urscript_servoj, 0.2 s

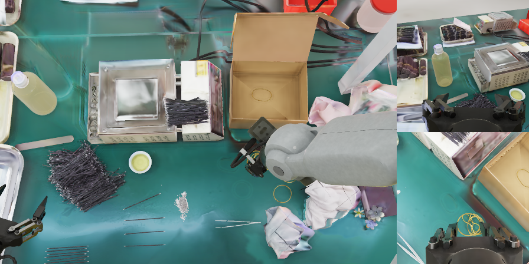R joints 53 60 -128 114 119 -19 16, 382 -167 74, 13 10 -99, 71 -70 3, 43. L joints 116 -68 -72 -137 -24 33 32, 300 322 215, 78 -24 -57, -29 -96 -1, 89. Camera 171 -24 1212, 24 -1 -97, -3 -100 0
servoj([0.9210, 1.0407, -2.2394, 1.9970, 2.0736, -0.3340, 0.2858]) # right
rq_move(131) # right
servoj([2.0329, -1.1898, -1.2541, -2.3886, -0.4129, 0.5792, 0.5561]) # left
rq_move(0) # left

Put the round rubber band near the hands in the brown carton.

servoj([1.0305, 0.9951, -2.2514, 1.9632, 2.0421, -0.4077, 0.2078]) # right
rq_move(160) # right
